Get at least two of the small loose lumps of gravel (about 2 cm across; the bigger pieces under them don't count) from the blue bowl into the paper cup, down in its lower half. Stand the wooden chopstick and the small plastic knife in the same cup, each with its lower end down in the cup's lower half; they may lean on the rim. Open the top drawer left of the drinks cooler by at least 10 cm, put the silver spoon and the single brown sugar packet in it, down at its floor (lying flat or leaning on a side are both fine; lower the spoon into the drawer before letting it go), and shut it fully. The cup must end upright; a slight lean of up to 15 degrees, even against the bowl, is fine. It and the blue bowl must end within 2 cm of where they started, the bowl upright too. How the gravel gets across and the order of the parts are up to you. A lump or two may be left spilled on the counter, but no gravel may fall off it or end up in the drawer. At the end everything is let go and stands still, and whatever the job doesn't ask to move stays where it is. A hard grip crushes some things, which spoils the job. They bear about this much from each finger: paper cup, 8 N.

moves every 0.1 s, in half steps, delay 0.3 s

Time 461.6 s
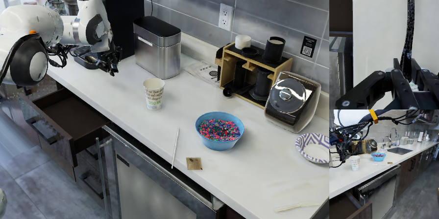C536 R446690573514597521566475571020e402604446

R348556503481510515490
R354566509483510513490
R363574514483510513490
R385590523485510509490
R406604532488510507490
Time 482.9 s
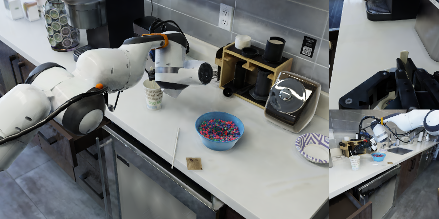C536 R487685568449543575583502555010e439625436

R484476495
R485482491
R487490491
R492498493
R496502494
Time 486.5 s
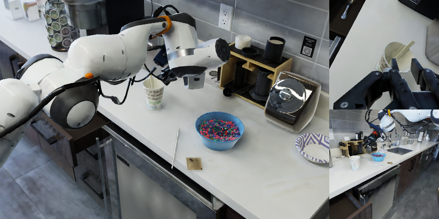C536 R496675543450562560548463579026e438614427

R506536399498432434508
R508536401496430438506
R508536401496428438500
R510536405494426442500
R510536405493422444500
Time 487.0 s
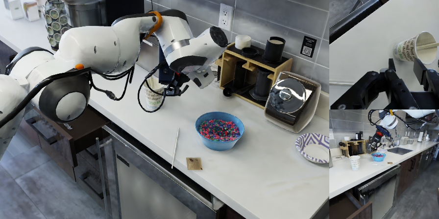C536 R499680528458580543495451587034e435607424

R510534405489420449500
R510534407487418451500
R512532409487418451500
R512532409487416453500
R511542409485416453500
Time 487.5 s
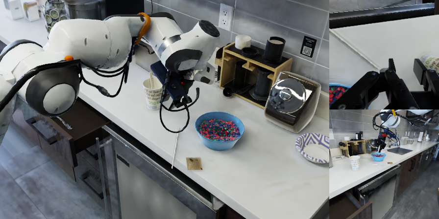C536 R502686512470592524442463572034e431601422

R510552407485414455500
R505584422486426461500
R500612436488440467500
R495612458493460476500
R493600476495474484500
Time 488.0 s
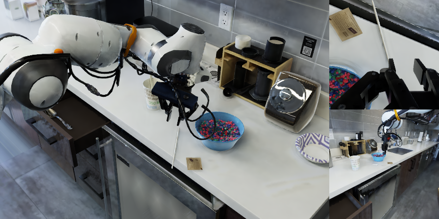C536 R507694497488599505408487536034e426596419

R495560490499482490500
R500528500499486490500
R504508504500488492500
R504498506500490492500
R504498506500490492500
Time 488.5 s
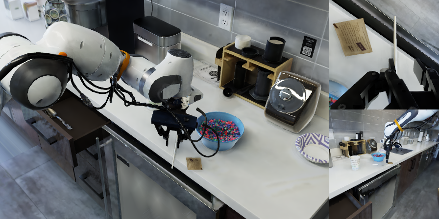C536 R506712490496600500402496519034e426596419

R504498506500490492500
R502498504500492492500
R498500502500496496500
R496500500
R496498498
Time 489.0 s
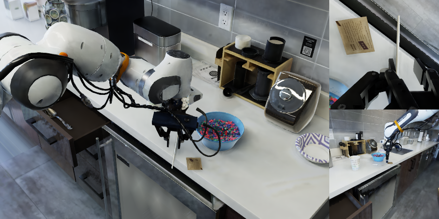C536 R507712490498600500401498516034e426596419

R498496498
R498496498
hold
hold
hold
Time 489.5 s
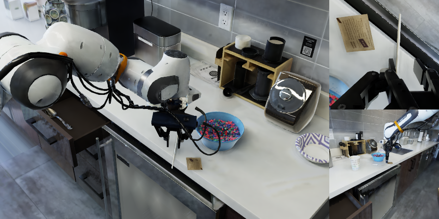C536 R506713490500600499401500514034e426596419

hold
hold
hold
hold
hold
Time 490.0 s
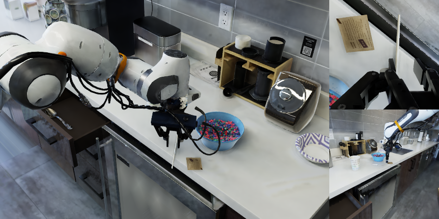C536 R506712490500600500401500514034e425595419

R505512512500498500500
R511524521
R513538521
R515548519
R515550517
R515546515
R515536515
R515530513
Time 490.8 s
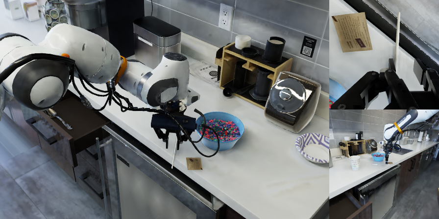C536 R506716491499600500401499514034e427597420

R515524513
R515520513
R515518513
R515518513
R515516511
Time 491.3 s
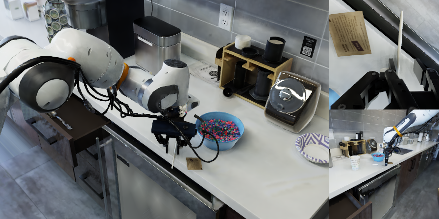C536 R506721491499600500401499513034e428599421

R515514511
R515512511
R515510511
R515510511
R513508511
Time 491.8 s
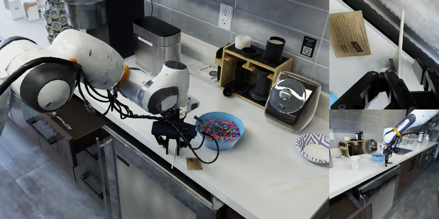C536 R506722491499600500401499513034e429599421

R513508509
R508508507
R504508506
R502508502
R498508500
R498508496
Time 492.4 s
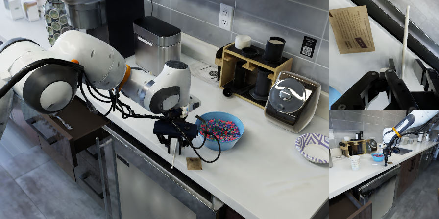C536 R508722493500600500401500514034e430600422

R496508496
R496508496
R496504496
R496500496
R496502496498500500466
R496502496498500502466
R496502494498500502469
R498502492498500502479
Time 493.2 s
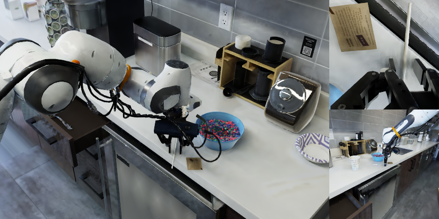C536 R508722493500600500401500514033e430601422

R497502490498500502488
R497502490
R497502490
R497502490
R497502490
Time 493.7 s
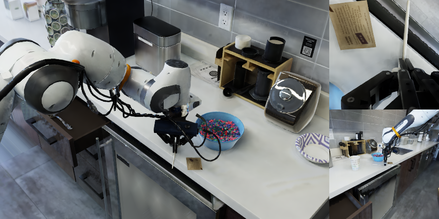C536 R508722494500600500401500513004e430601423

R497502490
R497502490
R498502492
R496502492
R496502492
R496502494
R496502494
R496502494
R496502494
R496502494
R496502494
R496474492
R494446492
R487394489
R481344487500496498496
R476316505493480484496
R469308522484462473496
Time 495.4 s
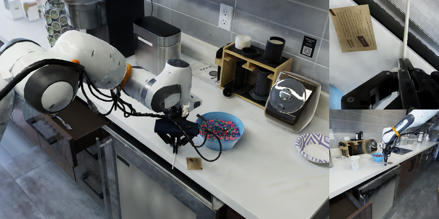C536 R508721493499600499401500514004e429600422

R465334544476444461496
R464364560469436456496
R470390566467432454496
R478404567465430454496
R484406567463430454496
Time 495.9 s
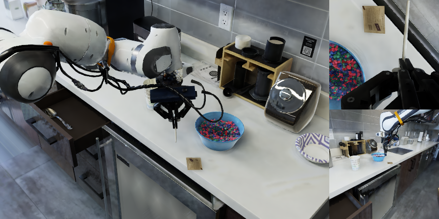C536 R508695495511599492401512500004e420592419

R486402567461430454496
R484398571459432454496
R483398575457432455496
R479398583453436455496
R477400590449438453496
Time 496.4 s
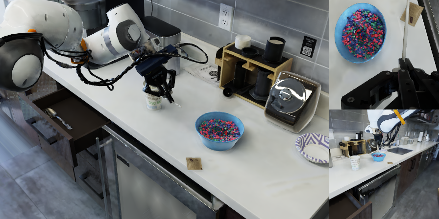C536 R505678510551584483422537449004e411590423

R476406602443444453496
R477416614439450454496
R480426627435456454496
R480432639431462454496
R482448639442470463496
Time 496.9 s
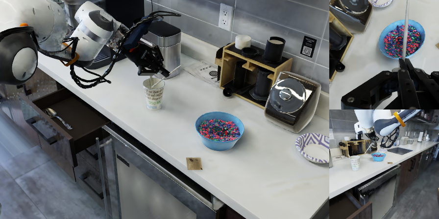C536 R502661526581557486462533414004e406591429

R482464637454478471496
R485488623471488482496
R489506609483494491496
R491540575492498496496
R493566547
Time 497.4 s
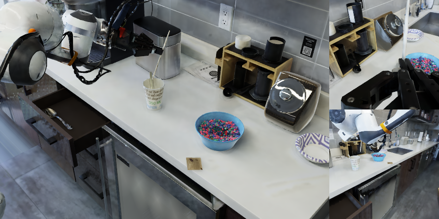C536 R497652549595529490488505401004e404602443

R493582522
R491588509
R490584503
R488580503
R490570503
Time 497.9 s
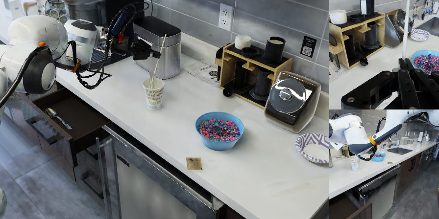C536 R495664560596526490490499400004e404615454

R492562502
R494536504
R494512504
R494496506
R494488506
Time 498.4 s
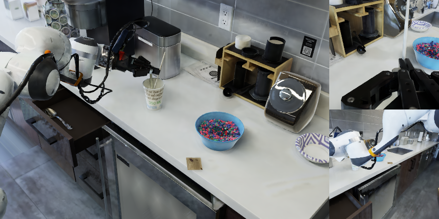C536 R494680559596525489489498401004e404622457

R493488508
R492488506
R494488506
R496492504
R498494502
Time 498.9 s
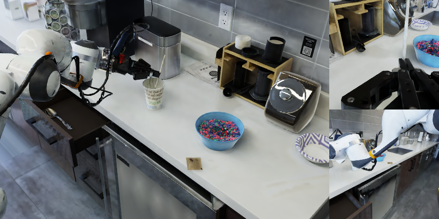C536 R494682559596525489489499401004e404623458

hold
R500502496
R500504494
R500506494
R500506494
